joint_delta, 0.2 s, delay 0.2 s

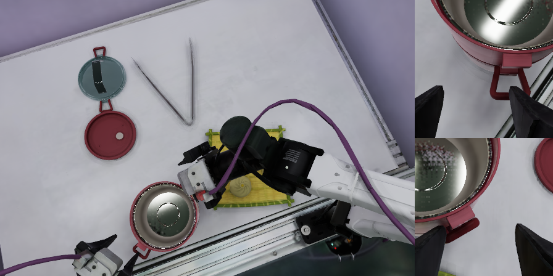R joints 43 80 47 0 -39 -38, 218 22 162, 4 90 -43, 97 7 23, 61. L joints -5 16 30 -56 39 31, 124 199 152, 50 -68 -53, -81 -59 0, 60. Camera 156 -4 755, 22 -8 -97, -34 -94 0

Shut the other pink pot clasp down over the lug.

R461506480513460464499 L499500500500500500501
